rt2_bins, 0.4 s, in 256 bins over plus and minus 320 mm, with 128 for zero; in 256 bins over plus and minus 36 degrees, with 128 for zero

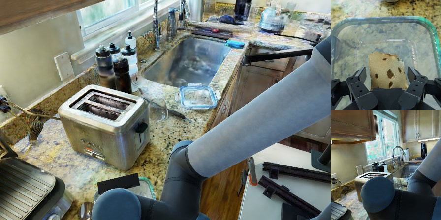R 494 161 29, 25 -34 -91, -76 -65 3, 75. Camera 279 372 628, 34 -70 -63, -90 -44 0

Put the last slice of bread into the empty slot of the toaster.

0 128 128 128 128 128 128 35
